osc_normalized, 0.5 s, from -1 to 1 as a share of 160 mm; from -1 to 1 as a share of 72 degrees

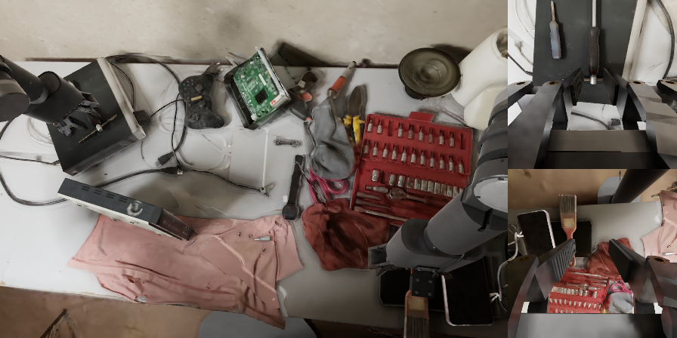R 348 -286 139, -14 -3 -99, 4 100 -4, 51. L 624 373 100, 24 13 -96, 70 -71 7, 31. Camera 301 -100 734, 34 12 -93, 10 -99 -9

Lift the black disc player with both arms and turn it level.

[0.246, 0.822, -0.005, 0.221, -0.123, -0.035, -0.76, -0.308, 0.011, 0.084, -0.321, 0.115, 0.124, -0.78]
